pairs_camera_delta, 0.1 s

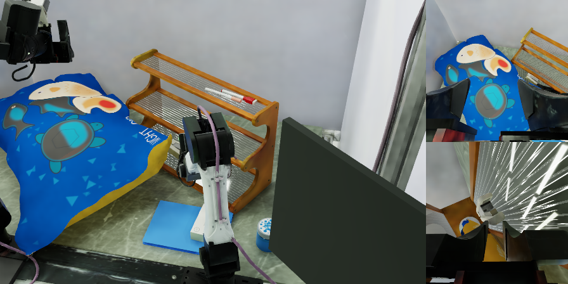R -85 58 1532, 4 -6 100, -6 100 6, 26. L -410 -231 1234, 10 -34 94, 99 1 -10, 87. Camera 1030, 0 -79 -61

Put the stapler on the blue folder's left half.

R: position x=+2 y=-15 z=-20 rotation rx=+7.6 ry=+1.5 rz=+0.3 grip=-2 | L: position x=+0 y=+0 z=+0 grip=+1
